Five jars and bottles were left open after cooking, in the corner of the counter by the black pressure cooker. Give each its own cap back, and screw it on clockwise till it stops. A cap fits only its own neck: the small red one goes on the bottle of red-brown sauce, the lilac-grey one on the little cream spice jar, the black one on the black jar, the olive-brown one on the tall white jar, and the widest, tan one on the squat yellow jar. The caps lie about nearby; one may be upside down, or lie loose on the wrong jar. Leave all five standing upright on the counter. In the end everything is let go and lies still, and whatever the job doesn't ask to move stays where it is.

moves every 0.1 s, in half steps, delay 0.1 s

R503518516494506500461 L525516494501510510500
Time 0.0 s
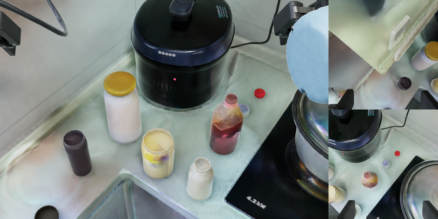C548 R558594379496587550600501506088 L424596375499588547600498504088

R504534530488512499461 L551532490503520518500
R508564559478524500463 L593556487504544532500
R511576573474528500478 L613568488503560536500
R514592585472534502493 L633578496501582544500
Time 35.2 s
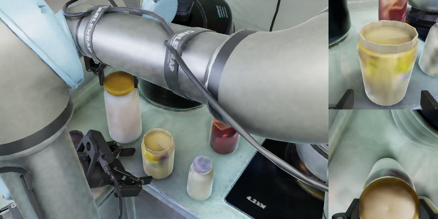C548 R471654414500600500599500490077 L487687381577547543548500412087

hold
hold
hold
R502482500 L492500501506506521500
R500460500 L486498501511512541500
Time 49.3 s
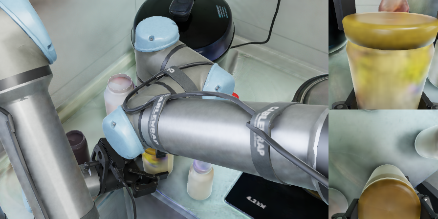C548 R494673385500600500520500402077 L497692387584530546548500412075

R500498500500544500490
R500498502500546500490
R500498502500546500490
R500498502500548500490
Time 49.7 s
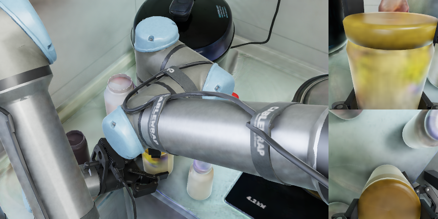C548 R494673385500600499489499401078 L497692386584530546548500412075

R500500500500500500490
R500500500500500500490
R500500500500494500490
R500498498500514500490
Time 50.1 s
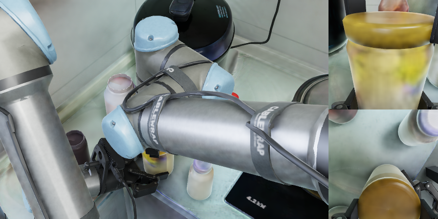C548 R494673385500600499484499401078 L497692386584530546548500412075

hold
hold
R500500500500514500490
R500500500500528500490
R500500500500542500490
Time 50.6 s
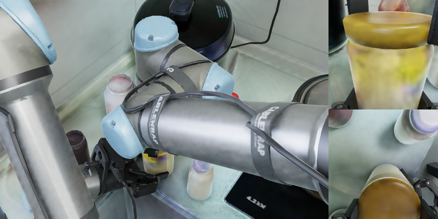C548 R494673385500600499477499403078 L497692386584530546548500412075

R500500500500500500490
R500500500500500500490
R500500500500494500460
R500500500500512500460
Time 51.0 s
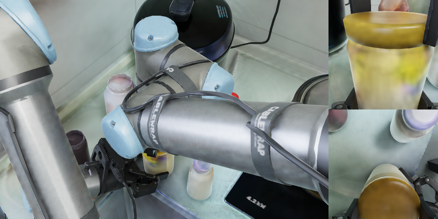C548 R494673385500600499470499405076 L497692386584530546548500412075

R500500500500500500460
R500500500500500500514 L500500500500500500514
R500500500500500500512 L498500500500500500512
R500500500500500500512 L498500500500500500513
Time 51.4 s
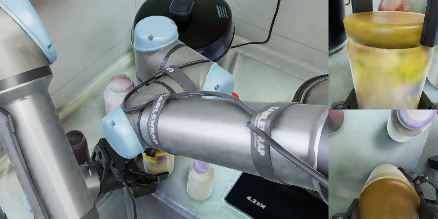C548 R494673385500600499467499405081 L497692386584530546548500412079

R500500500500500500507 L498500500500500500509
hold
hold
R500488500 L490496495498500506500
R500476500 L481492491495498512500
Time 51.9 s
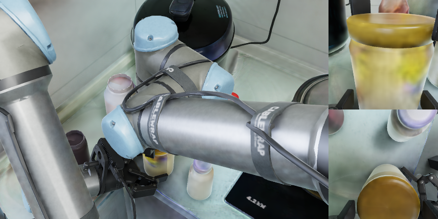C548 R494673385500600499467499405088 L496692386584531546548500412087

R500458500 L463482481491498517500
R502452500500496504500 L456478475487498517500
R506446496499488510500 L452470470492504529500
R509448493499480516500 L456470469497510540500
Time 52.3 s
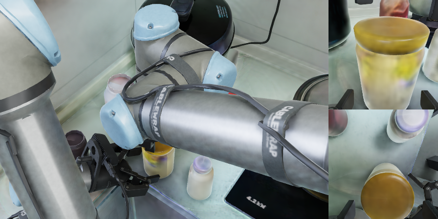C548 R494666385499600499469499405088 L490689383580542544549499413087

R511444485502470522500 L455470458509524569500
R511444481504462526500 L452472450516532585500
R513434463513442537489 L439472435515534599484
R510428449521426546489 L425474426509528597484
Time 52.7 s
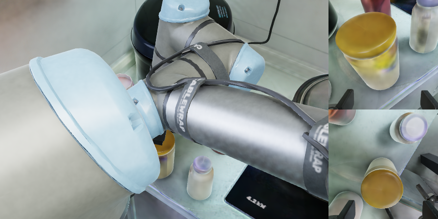C548 R496656382485599499489497401087 L482684375561571537531521407087

R505422432536412553490 L413480427498510580484
R499424428544408555500 L411488433489494561500
R496428423558408553500 L410496443485476541500
R496430423564410549500 L412500447483470533500
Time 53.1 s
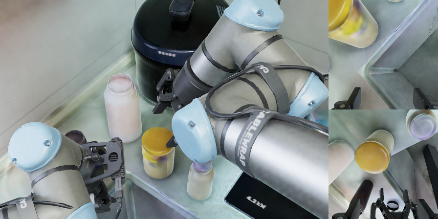C548 R497641368450586503545529415077 L464681360519593531514529405071

R496432423575416546500 L411504459480462521500
R496432423579418544500 L413510463475458514500
R496434423585424541500 L410508473471454506500
R498436424589428537500 L412510475470454502500
